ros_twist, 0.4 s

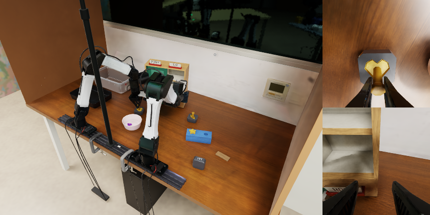R 502 -147 137, 90 26 -35, 27 -96 0, 52. L 332 84 56, 3 -9 -100, -94 -34 1, 18. Camera -598 -742 901, 67 47 -57, 57 -82 -1

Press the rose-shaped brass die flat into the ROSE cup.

right_twist: {linear: {x: 0.000, y: 0.000, z: 0.000}, angular: {x: 0.00, y: 0.00, z: 0.00}}
right_gripper: {position: 0.051}
left_twist: {linear: {x: 0.003, y: -0.003, z: -0.003}, angular: {x: 0.10, y: 0.02, z: 0.00}}
left_gripper: {position: 0.000}
